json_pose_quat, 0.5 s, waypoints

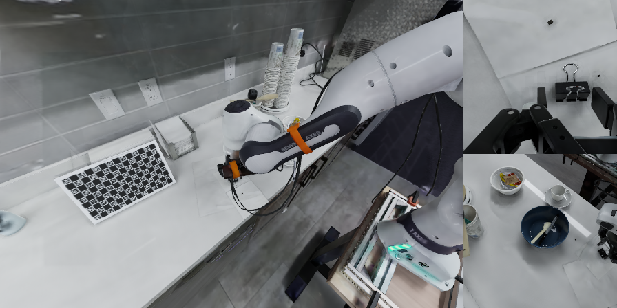R 557 339 28, 0 -1 -100, 45 89 -1, 48. Camera 274 599 601, 51 -43 -74, -63 -78 1
{"arm": {"position": [0.557, 0.339, 0.028], "rotation": [0.000, -0.232, -0.973, 0.003], "gripper": 0.048}}

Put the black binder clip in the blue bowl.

{"arm": {"position": [0.559, 0.343, 0.018], "rotation": [0.002, -0.235, -0.972, -0.001]}}
